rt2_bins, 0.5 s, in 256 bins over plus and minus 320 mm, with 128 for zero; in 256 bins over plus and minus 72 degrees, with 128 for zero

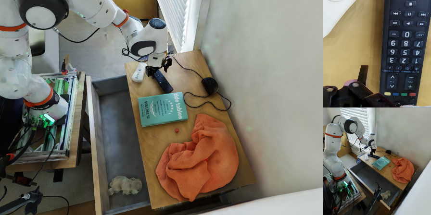R 546 156 46, -1 1 -100, 89 46 0, 77. Camera 518 -530 967, 3 46 -89, 100 -7 -1

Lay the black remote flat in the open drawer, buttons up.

0 128 128 127 128 128 128 23
